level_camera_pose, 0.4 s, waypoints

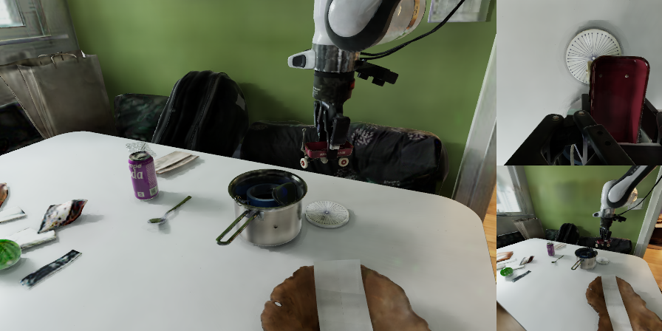R 160 282 642, 0 100 2, 13 2 -99, 50. Camera 458, -2 44 90, 100 4 0
R540570411500600502513502401050

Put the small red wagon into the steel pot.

R513573406500600500513500401010
